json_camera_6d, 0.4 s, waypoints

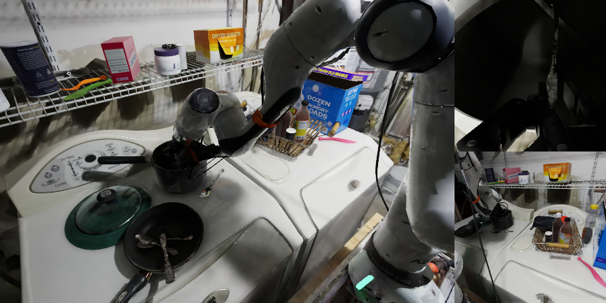R -184 5 805, -38 37 85, -80 33 -50, 25. Camera 557, 3 -81 -58
{"arm": {"position": [-0.184, 0.005, 0.805], "rotation": [0.467, 0.869, -0.164, -0.797, 0.333, -0.504], "gripper": 0.025}}

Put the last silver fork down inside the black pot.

{"arm": {"position": [-0.158, -0.028, 0.768], "rotation": [0.434, 0.870, -0.235, -0.841, 0.297, -0.453], "gripper": 0.026}}
